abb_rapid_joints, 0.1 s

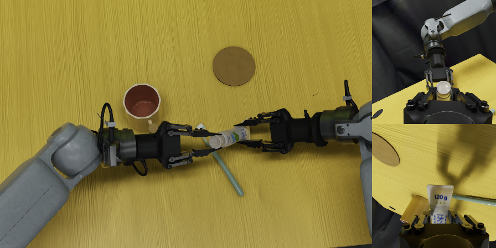R joints -53 65 31 80 166 -22 78, 466 -122 80, 20 82 -53, -91 -3 -40, 35. L joints 21 -49 39 -84 -20 -24 37, 431 -63 164, 3 -97 -26, -90 9 -43, 27. Camera 114 36 1345, 29 -3 -96, -12 -99 0
T_ROB_R: MoveAbsJ [-53.4,65.2,30.8,80.3,166.2,-22.1,78.4], vmax, fine, tool0;
T_ROB_R: g_MoveTo 35.2;
T_ROB_L: MoveAbsJ [20.6,-48.6,39.2,-83.7,-19.7,-24.2,36.9], vmax, fine, tool0;
T_ROB_L: g_MoveTo 27.5;

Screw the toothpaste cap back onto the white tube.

T_ROB_R: MoveAbsJ [-53.4,65.1,30.9,80.2,166.1,-22.2,78.4], vmax, fine, tool0;
T_ROB_R: g_MoveTo 0.0;
T_ROB_L: MoveAbsJ [16.3,-50.9,40.4,-80.1,-16.8,-28.4,42.9], vmax, fine, tool0;
T_ROB_L: g_MoveTo 0.0;
